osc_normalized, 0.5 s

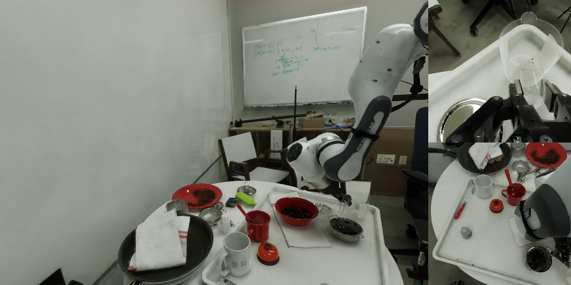R 394 -299 83, -46 -53 -71, -75 66 0, 25. Camera 397 580 546, 55 -80 -25, -83 -55 -6

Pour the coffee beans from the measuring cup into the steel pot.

[-0.001, 0.002, -0.001, 0.000, 0.000, 0.000, 1.00]
